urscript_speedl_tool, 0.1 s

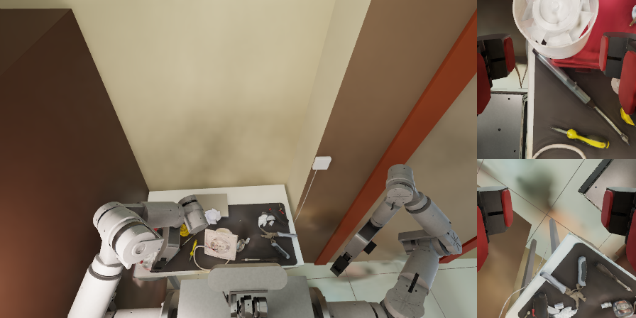R 451 1053 382, -5 100 -6, -77 -8 -64, 106. L -342 1136 443, -42 91 -1, -4 0 100, 106. Camera 1259, 1 75 66, 100 -1 0

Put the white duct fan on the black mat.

speedl(in_tool([0.000, 0.000, 0.000, 0.00, 0.00, 0.00]), a=5) # right
rq_move(0) # right
speedl(in_tool([0.011, -0.010, 0.064, 0.00, 0.00, 0.00]), a=5) # left
rq_move(0) # left
